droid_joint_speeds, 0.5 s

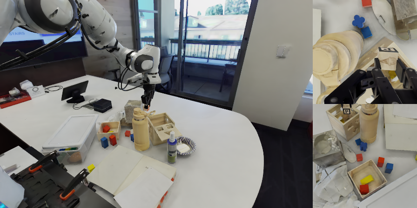R joints -8 45 -1 -87 8 128 68, 690 -80 235, -5 13 -99, 99 12 -3, 29. Camera 16 -546 658, 77 46 -45, 50 -86 -2

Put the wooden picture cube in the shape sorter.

[-0.09, 0.24, -0.02, 0.34, 0.02, -0.10, 0.00, 1.00]
